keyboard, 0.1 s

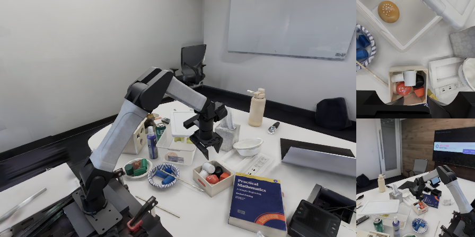R 130 519 686, 5 95 30, 82 -22 53, 55. Camera 663, -2 44 90, 100 4 0

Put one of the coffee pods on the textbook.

> f3 x1
